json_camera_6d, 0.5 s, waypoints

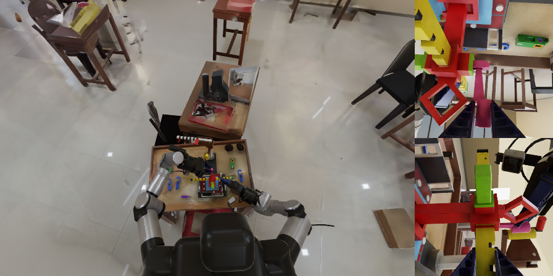R 83 260 1223, -89 -39 24, -1 -51 -86, 20. L 23 201 1203, 72 35 60, -6 -83 56, 18. Camera 1338, -2 -50 -87
{"right": {"position": [0.083, 0.260, 1.223], "rotation": [-0.459, 0.767, -0.448, -0.011, -0.509, -0.860], "gripper": 0.020}, "left": {"position": [0.023, 0.201, 1.203], "rotation": [-0.691, 0.439, 0.574, -0.063, -0.827, 0.558], "gripper": 0.018}}

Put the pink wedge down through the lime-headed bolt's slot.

{"right": {"position": [0.083, 0.260, 1.222], "rotation": [-0.462, 0.768, -0.443, -0.004, -0.502, -0.865], "gripper": 0.000}, "left": {"position": [0.023, 0.202, 1.207], "rotation": [-0.693, 0.445, 0.567, -0.064, -0.821, 0.567], "gripper": 0.000}}
